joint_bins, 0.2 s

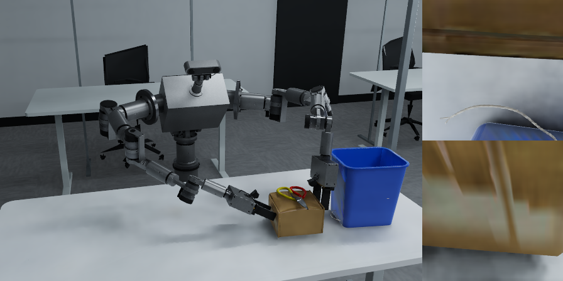R joints 34 76 4 -26 142 36 -87, 880 107 74, 27 86 -43, 96 -19 21, 71. L joints 124 -58 -150 -38 -113 69 71, 902 299 95, 16 -11 -98, -98 14 -17, 69. Base. Camera 2185 -496 870, -90 27 -34, 28 96 0

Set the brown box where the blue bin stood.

124 131 132 134 130 129 119 254 131 129 128 128 128 124 129 245 128 128 128
